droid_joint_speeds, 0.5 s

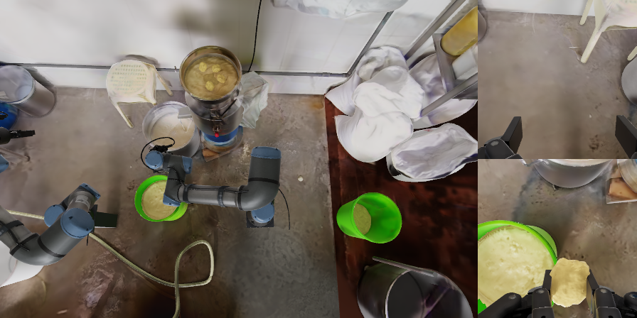R joints -9 -96 -106 -64 84 62, 239 -29 469, 12 6 -99, 31 -95 -2, 32. L joints -44 -54 -111 -84 71 40, 374 595 696, 47 2 -88, 3 -100 0, 87. Camera -100 -391 1772, 28 -1 -96, -3 -100 1

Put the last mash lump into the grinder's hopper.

[-0.24, 0.16, 0.27, -0.33, -0.06, -0.25, 0.64, 0.00, 0.00, 0.00, 0.00, 0.00, 0.00, 0.00]
